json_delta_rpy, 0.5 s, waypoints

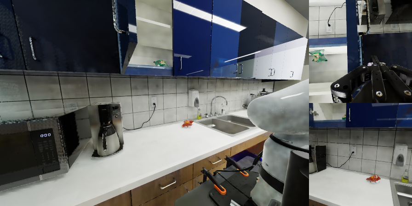R 206 446 791, 87 0 -50, 3 100 3, 0. Camera -56 454 437, 92 -38 -13, -39 -92 -4

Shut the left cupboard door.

{"arm": {"position": {"x": 38.1, "y": -177.0, "z": -9.5}, "rotation": {"roll": -1.7, "pitch": -0.3, "yaw": 0.0}}}
